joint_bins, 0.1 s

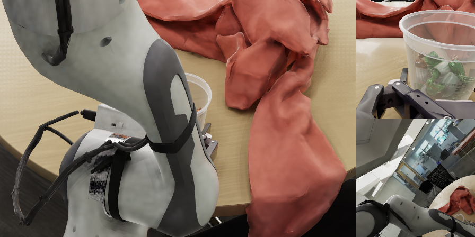R joints -6 73 -2 -103 131 106 2, 608 91 42, 73 63 -26, 66 -75 0, 82. Camera 295 -461 768, 32 58 -75, 88 -47 1

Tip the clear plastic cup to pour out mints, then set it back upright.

128 123 128 123 128 128 128 240
